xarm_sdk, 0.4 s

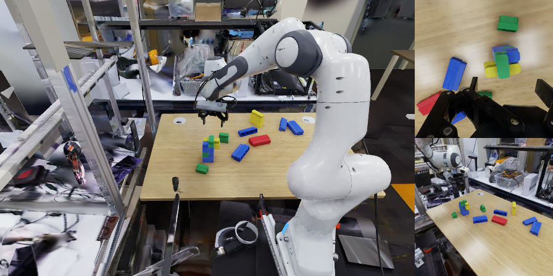R 491 388 247, -1 0 -100, 8 100 0, 87. Camera -435 270 919, 77 12 -63, 16 -99 0
arm.set_servo_cartesian([490.7, 388.2, 246.7, 179.8, -0.3, 175.6])
arm.set_gripper_position(846)

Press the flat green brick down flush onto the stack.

arm.set_servo_cartesian([490.6, 388.8, 244.5, 179.7, -0.5, 175.6])
arm.set_gripper_position(849)
